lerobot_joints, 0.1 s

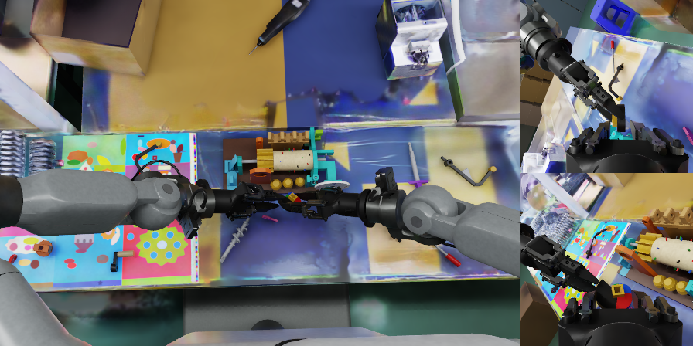R joints -7 21 -72 111 94 -10 -14, 340 -53 145, 20 80 -56, 53 -57 -63, 52. L joints 152 48 -67 -108 9 -8 -15, 335 -21 161, 8 -85 -52, -44 44 -78, 31. Camera 136 23 1135, 26 -1 -96, -3 -100 0
{"right_j1.pos": -6.5, "right_j2.pos": 20.5, "right_j3.pos": -72.2, "right_j4.pos": 110.5, "right_j5.pos": 93.6, "right_j6.pos": -10.4, "right_j7.pos": -13.6, "right_grip.pos": 58, "left_j1.pos": 152.0, "left_j2.pos": 48.0, "left_j3.pos": -66.5, "left_j4.pos": -107.8, "left_j5.pos": 8.8, "left_j6.pos": -8.3, "left_j7.pos": -15.4, "left_grip.pos": 35}

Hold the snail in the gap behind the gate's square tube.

{"right_j1.pos": -6.5, "right_j2.pos": 20.5, "right_j3.pos": -72.2, "right_j4.pos": 110.5, "right_j5.pos": 93.6, "right_j6.pos": -10.4, "right_j7.pos": -13.6, "right_grip.pos": 12, "left_j1.pos": 152.8, "left_j2.pos": 48.8, "left_j3.pos": -66.8, "left_j4.pos": -107.2, "left_j5.pos": 8.5, "left_j6.pos": -7.9, "left_j7.pos": -15.7, "left_grip.pos": 35}
